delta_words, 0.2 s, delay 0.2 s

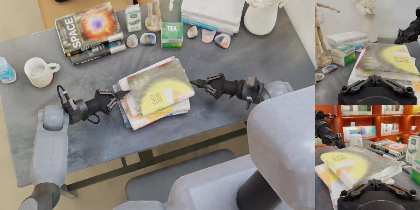R 119 1298 523, -91 32 27, 28 -1 96, 0. L -102 1294 485, 81 31 49, 52 0 -86, 0. Camera 1397, 0 95 32, 100 0 0

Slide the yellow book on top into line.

R right 6 up 4 near 2 tipaway 0 L left 11 up 5 near 3 tipaway 0
